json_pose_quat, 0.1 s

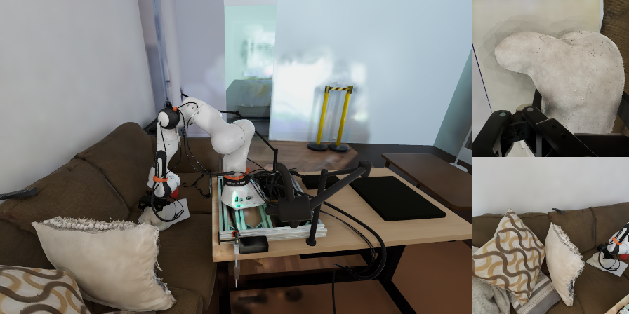R 510 -211 74, 30 3 -95, 95 11 30, 75. Camera 77 950 992, -8 -90 -43, -100 9 0
{"arm": {"position": [0.510, -0.211, 0.074], "rotation": [0.104, 0.658, 0.738, 0.111], "gripper": 0.075}}

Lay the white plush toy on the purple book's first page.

{"arm": {"position": [0.511, -0.211, 0.057], "rotation": [0.103, 0.659, 0.737, 0.111], "gripper": 0.036}}
